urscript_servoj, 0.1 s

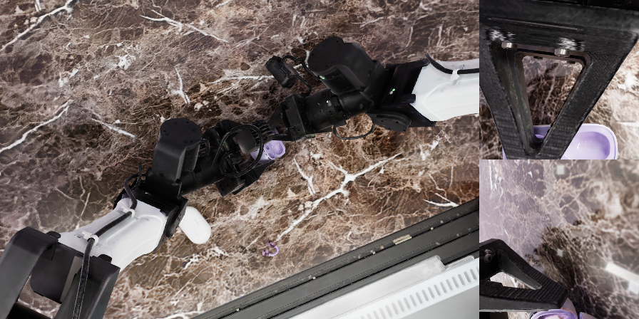R joints 47 115 54 15 -30 57, 277 -22 31, 11 79 -61, 2 -61 -79, 10. L joints -45 120 50 34 33 24, 263 1 21, 9 -87 -49, -100 -9 -2, 65. Camera 124 88 753, 17 -7 -98, -38 -93 0
servoj([0.8276, 2.0028, 0.9482, 0.2657, -0.5285, 1.0034]) # right
rq_move(228) # right
servoj([-0.7909, 2.0987, 0.8781, 0.5897, 0.5809, 0.4120]) # left
rq_move(82) # left

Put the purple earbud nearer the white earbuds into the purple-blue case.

servoj([0.7866, 1.9387, 0.9190, 0.1845, -0.5729, 0.9601]) # right
rq_move(229) # right
rq_move(94) # left
